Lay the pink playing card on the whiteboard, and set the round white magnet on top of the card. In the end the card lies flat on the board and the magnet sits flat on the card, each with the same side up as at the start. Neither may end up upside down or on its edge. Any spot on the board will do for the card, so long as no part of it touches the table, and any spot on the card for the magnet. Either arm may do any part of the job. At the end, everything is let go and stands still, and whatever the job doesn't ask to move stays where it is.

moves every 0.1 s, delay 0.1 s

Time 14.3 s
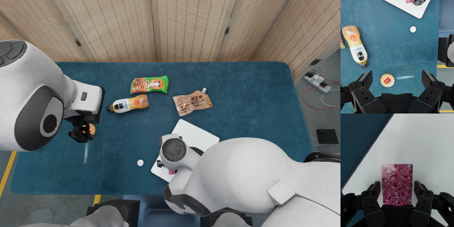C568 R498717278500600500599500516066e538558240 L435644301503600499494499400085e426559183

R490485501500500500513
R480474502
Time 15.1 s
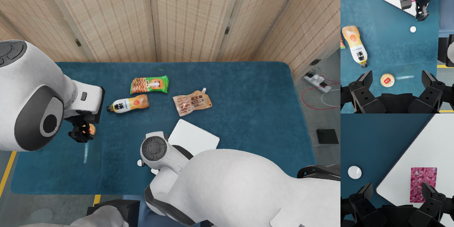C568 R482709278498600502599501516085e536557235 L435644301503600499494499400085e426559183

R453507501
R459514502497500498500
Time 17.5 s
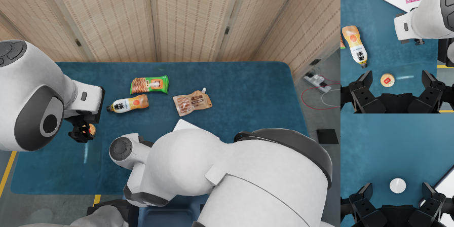C568 R460718279500600500599500516085e524567248 L435644301503600499494499400085e426559183

hold
R500499499500500500475
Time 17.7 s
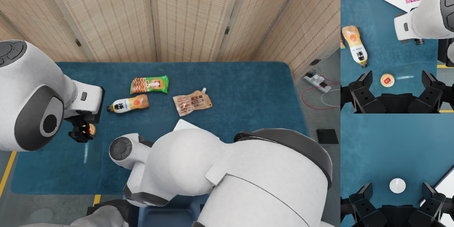C568 R460718279500600500599500516085e524567248 L435644301503600499494499400085e426559183

R500499499500500500475
R500498499500500500463
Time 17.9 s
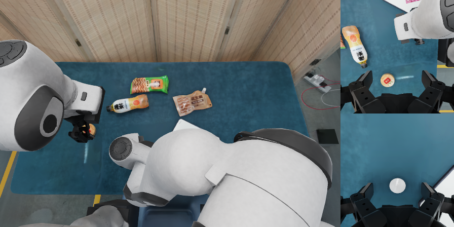C568 R460718279500600500599500516075e524567248 L435644301503600499494499400085e426559183

R500498499500500500478
R500498500500500500478
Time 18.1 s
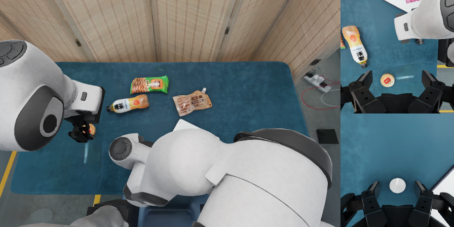C568 R460718279500600499599500516054e524567248 L435644301503600499494499400085e426559183

R500498500500500500490
R500498500500500500489
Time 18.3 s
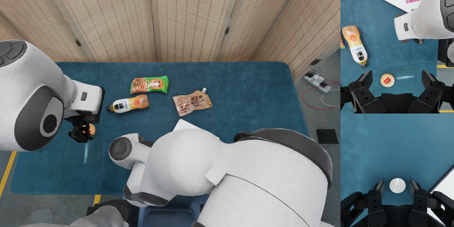C568 R460718279500600499599500516041e524567248 L435644301503600499494499400085e426559183

R500498499
R500498499500500500493
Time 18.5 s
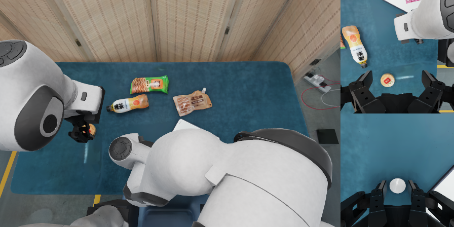C568 R460718279500600500599500516036e524567248 L435644301503600499494499400085e426559183

R500498499
R500498499500500500495
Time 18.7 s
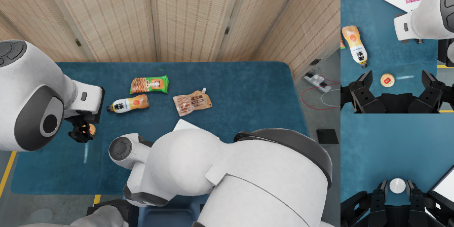C568 R460718279500600500599500516032e524567248 L435644301503600499494499400085e426559183

R500498499
R500498499500500500494
